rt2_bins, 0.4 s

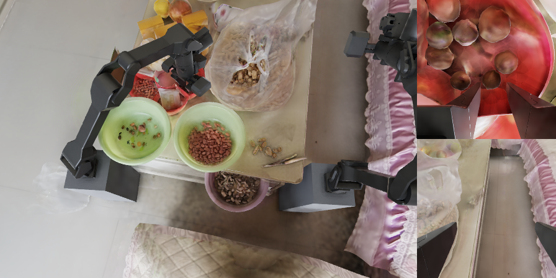R 358 -423 748, 79 -1 -62, -2 -100 -1, 86. L 308 102 491, -17 -4 -99, -62 -77 13, 29. Camera -164 9 1386, 30 1 -95, 6 -100 1

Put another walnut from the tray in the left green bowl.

0 128 128 128 128 128 128 0 127 128 123 130 125 128 171
